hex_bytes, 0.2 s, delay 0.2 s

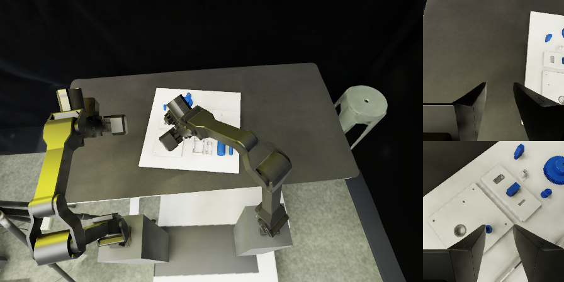R -123 788 459, -38 84 39, 72 0 69, 32. L -359 683 419, -5 82 57, 100 0 8, 32. Camera 865, 0 88 47, 100 0 0

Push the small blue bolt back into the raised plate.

7E17CE84E8217FC7E1A00800800800800800800A18
